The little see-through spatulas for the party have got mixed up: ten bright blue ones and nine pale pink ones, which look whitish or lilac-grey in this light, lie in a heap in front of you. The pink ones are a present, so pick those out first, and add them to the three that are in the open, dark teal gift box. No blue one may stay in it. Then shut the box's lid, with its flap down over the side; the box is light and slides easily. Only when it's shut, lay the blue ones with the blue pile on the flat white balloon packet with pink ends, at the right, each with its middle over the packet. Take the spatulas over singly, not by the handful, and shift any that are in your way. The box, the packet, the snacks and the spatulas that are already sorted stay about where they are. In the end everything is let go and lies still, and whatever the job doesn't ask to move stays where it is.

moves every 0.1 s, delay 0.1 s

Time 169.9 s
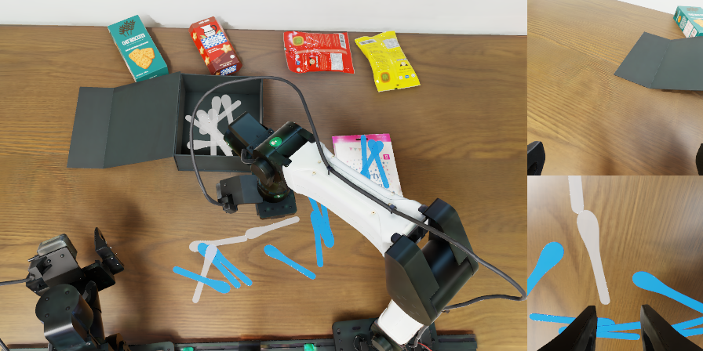C570 R519706312499600498479502598028 L431696293466539585591492540090

R507516487500489498500
R505515490501493498500
R505515491500495498500
R505513491500496497500
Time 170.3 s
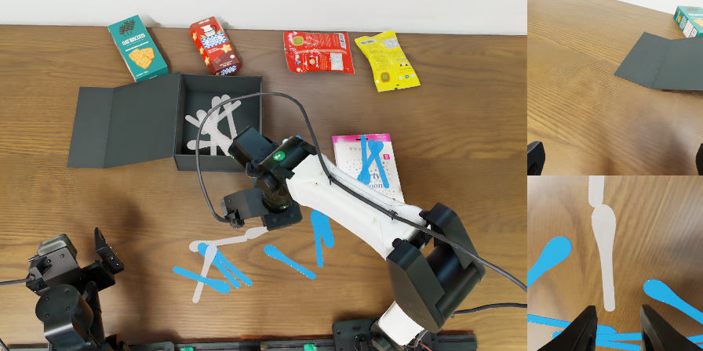C570 R521711310499600498470501595028 L431696293466539585591492540090

R505512492500497497500
R504511492500497498500
R504511492500497498500
R504511492500498498500
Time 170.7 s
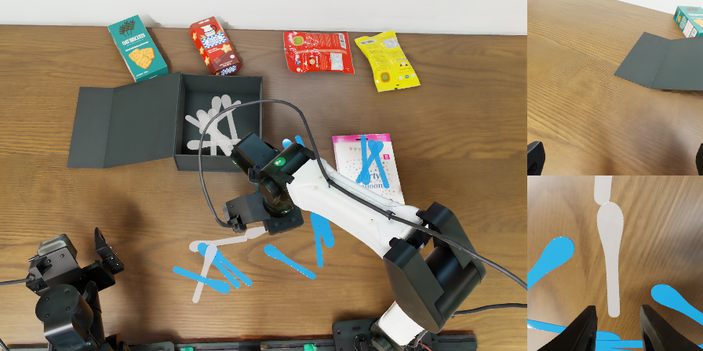C570 R522714309500600498469502595028 L431696293466539585591492540090

R503508493500498498500
R503506494500498498500
R502504495500498498500
R502504495500498498500
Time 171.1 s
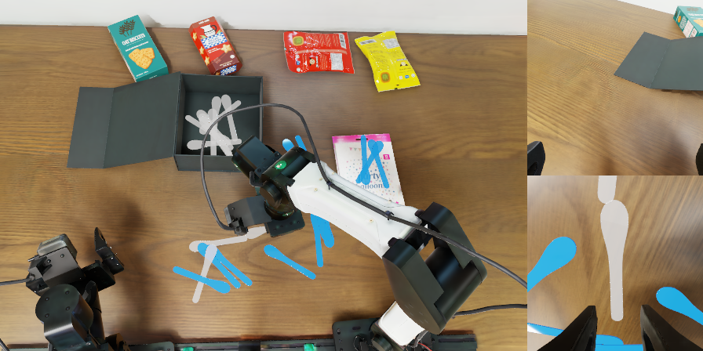C570 R522715308500600498469502595028 L431696293466539585591492540090

R502504495500498498500
R502504495500498498500
R501503496
R500501498
hold
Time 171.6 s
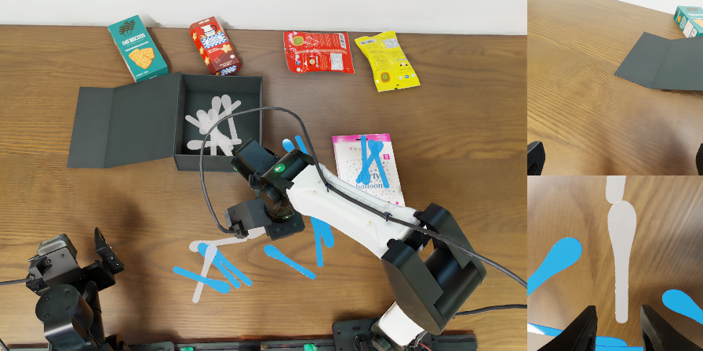C570 R523716307501600498468502595028 L431696293466539585591492540090

hold
hold
R500515500
R500529500
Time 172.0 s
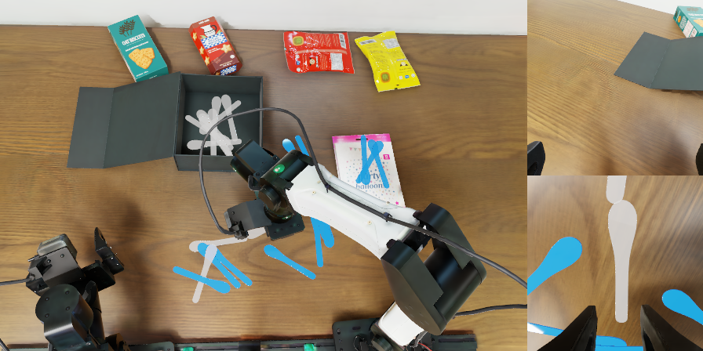C570 R522717307500600499468501595028 L431696293466539585591492540090

R503535497
R505537495497500496500
R505531495496500496500
R504524496497500496500
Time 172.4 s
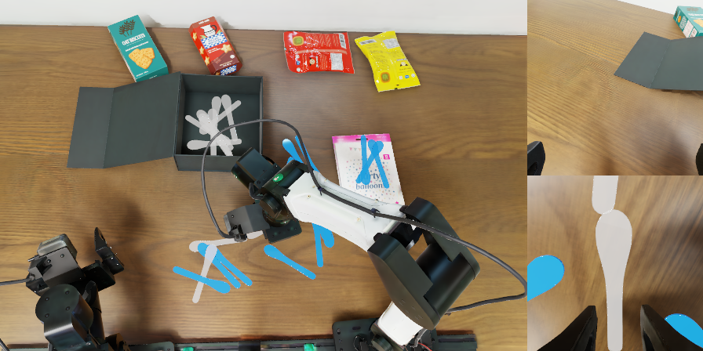C570 R522725308498600501467499595028 L431696293466539585591492540090

R504516496497500497500
R504512497497500497500
R503510497497500497500
R503510497497500498500
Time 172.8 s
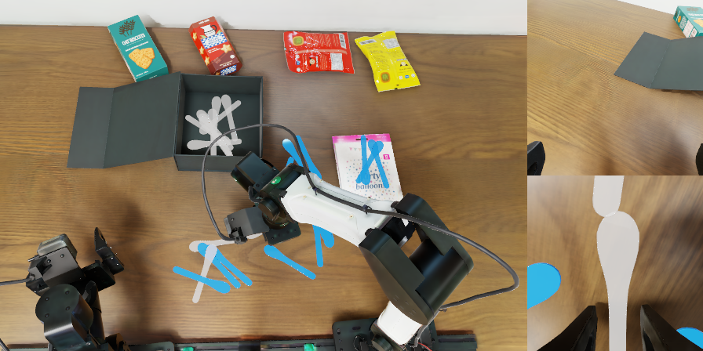C570 R522727307499600501467499594028 L431696293466539585591492540090

R503510497497501498500
R503510497497501498500
R503508498498501498473
R502505499499501498473
R503505497498501498491
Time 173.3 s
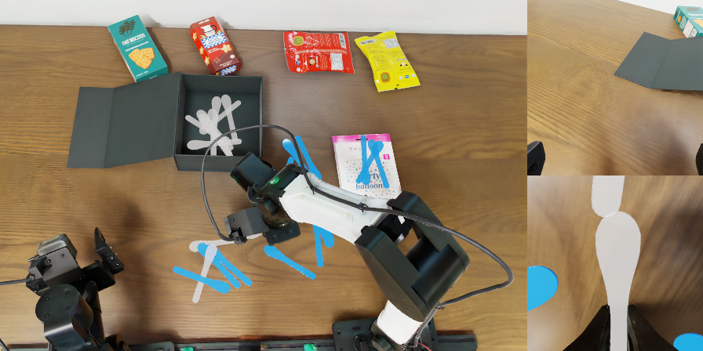C570 R522729307500600500467500594011 L431696293466539585591492540090

R503505498498501498491
R501494499498501499491
R500483501
R499461502
R492440508502501502491
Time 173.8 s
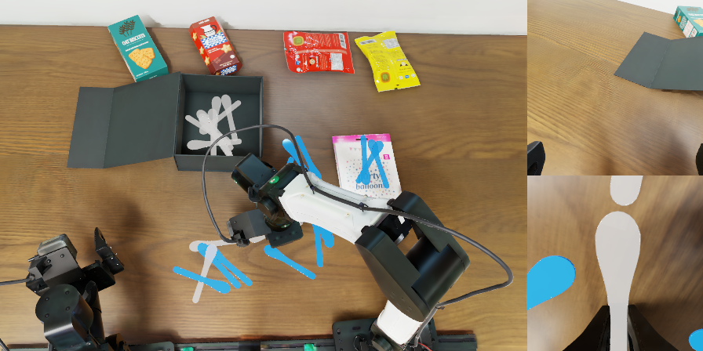C570 R525727305505600495467506594011 L431696293466539585591492540090

R486424514506500506491
R484416516508501508491
R486439514508501508491
R488464512507501507491
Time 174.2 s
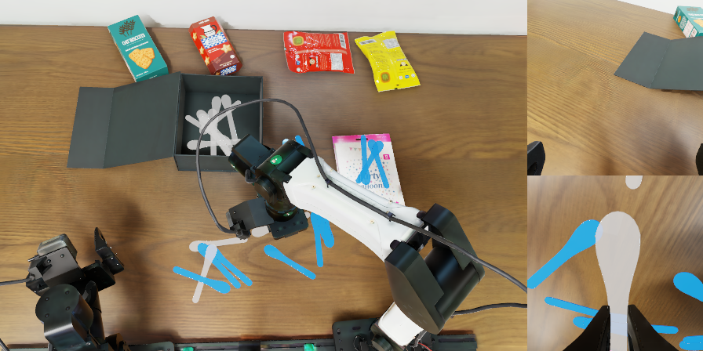C570 R524709305507600494467508594011 L431696293466539585591492540090

R493482507505501505491
R494485506504501504491
R494485506504500504491
R494485506504500504491
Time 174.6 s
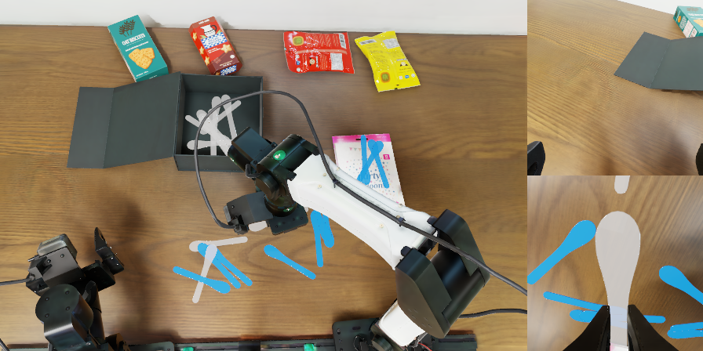C570 R523705306505600496467506594011 L431696293466539585591492540090

R495486505504501504491
R497489503503501503491
R498493502
R499498501
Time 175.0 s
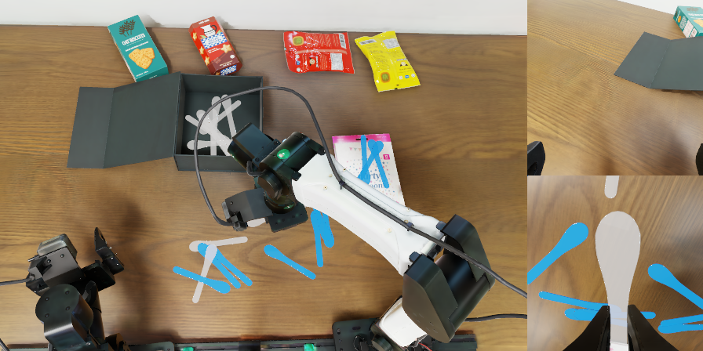C570 R522702308502600499467502594011 L431696293466539585591492540090

hold
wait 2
R494498512501503501491
R488496524502506503491
R484498533503508504491
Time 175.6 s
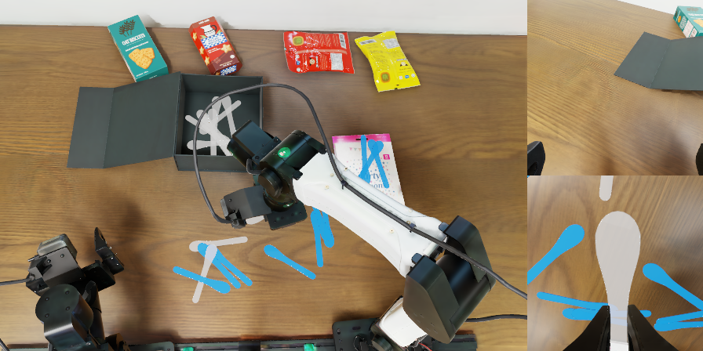C570 R520700310499600501468499595011 L431696293466539585591492540090

R486507536502511503491
R486510537501512503491
R485510539502512504491
R484510539502512504491
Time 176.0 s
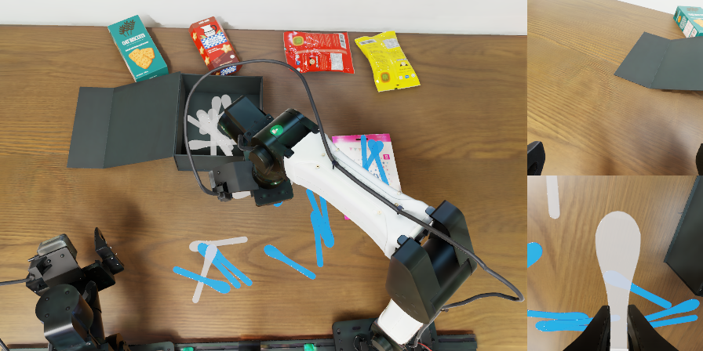C570 R514698321494600506477492597011 L431696293466539585591492540090

R485510539502512504491
R485510539501512504491
R485511539501512504491
R485511540502512504491
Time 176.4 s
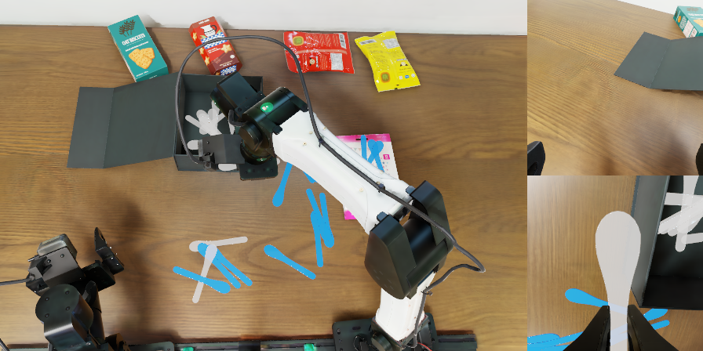C570 R508698333490599512488487598011 L431696293466539585591492540090

R485512539502512505491
R485512540502512505491
R486513540501512504491
R486514541501512504491
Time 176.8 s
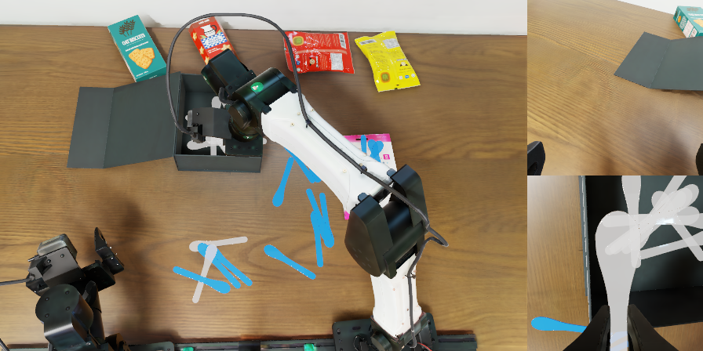C570 R501698345485597519500481598011 L431696293466539585591492540090

R487515540501512504491
R488518539501513504491
R489520539502515505491
R492531532498515502491
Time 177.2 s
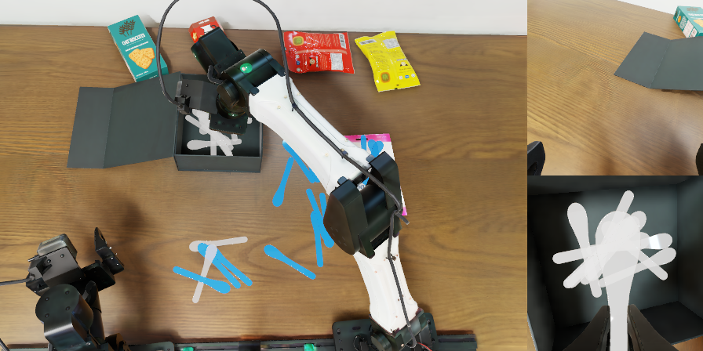C570 R494698358480595526512477596011 L431696293466539585591492540090

R496540527495514500491
R502548517492512498491
R506549510492510497491
R508543505493509497491
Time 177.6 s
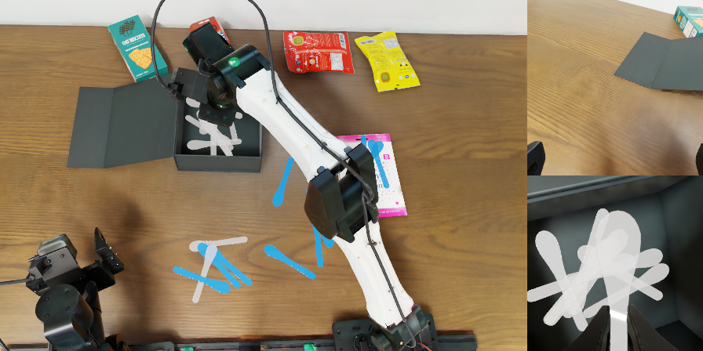C570 R491706364481595525524479595011 L431696293466539585591492540090

R507531505495506498491
R506528505496505498491
R506529505495504497491
R506531505495504497491
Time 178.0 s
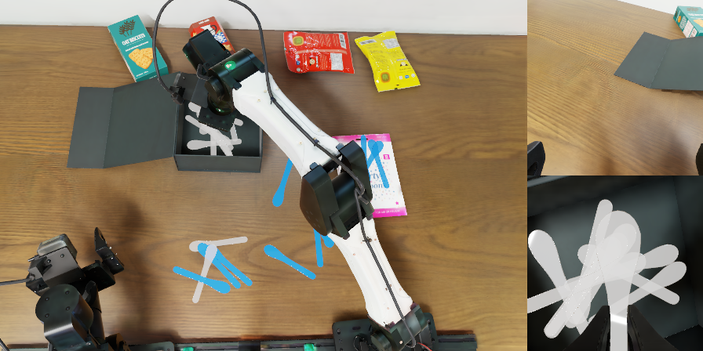C570 R491711365484596522528483594011 L431696293466539585591492540090

R507530504495504497491
R508528503496504497491
R507526504496503497491
R507525503496503497491
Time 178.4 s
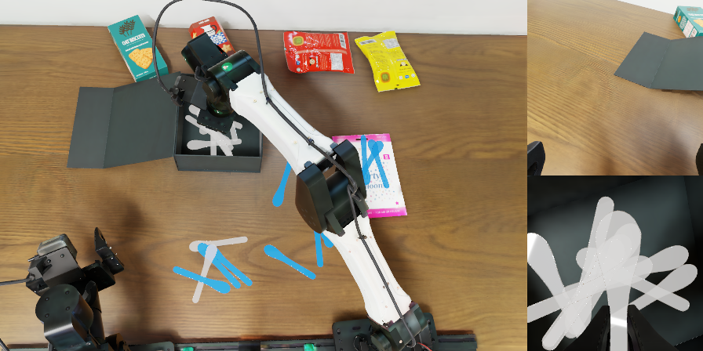C570 R491715365485597521530485594011 L431696293466539585591492540090

R508526503496503497491
R508525502497502498491
R508523503497502498519
R509523501497502497519
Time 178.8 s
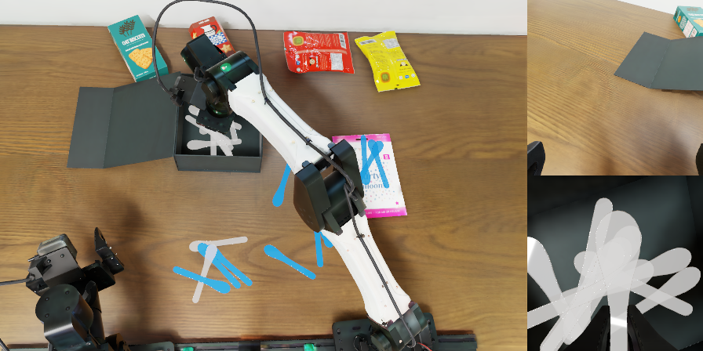C570 R490716365485597521531485594013 L431696293466539585591492540090

R510523499496502497514
R510523499496502497500
R510523499496501497500
R510523499496501497500
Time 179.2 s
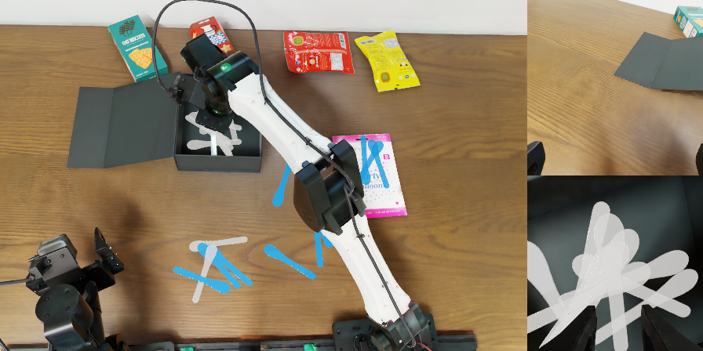C570 R490717366485597521531485594028 L431696293466539585591492540090

R509521500496501497500
R507517499497501498500
R503511499
R500503499
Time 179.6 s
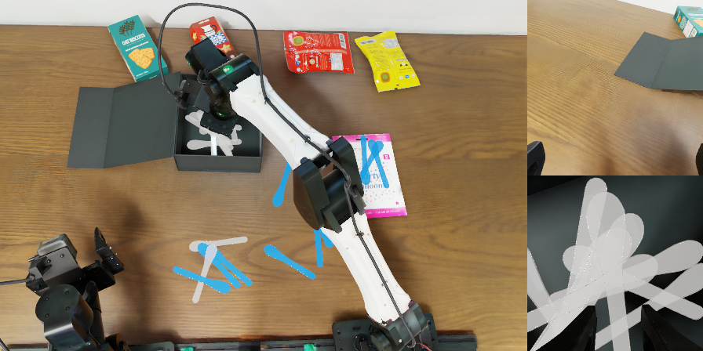C570 R493722366488598518532487594028 L431696293466539585591492540090

hold
hold
R499484500502500501500 L492500497499497500500
R499469501505500503500 L484499494498494500500
R499454501507500504500 L479499492498492500500
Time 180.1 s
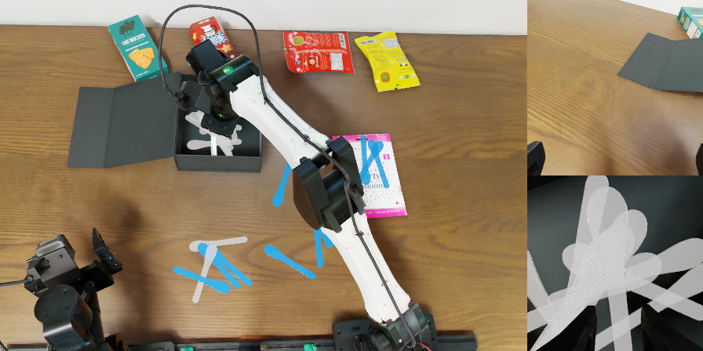C570 R493722365488598518532487594028 L429697292462539584590492544090

R498453501507500505500 L487497496499497501500
R496440498510500507500 L484494496499497502500
R496435492511500508500 L479493494498495502500
R496443492510500506500 L482494495498496501500
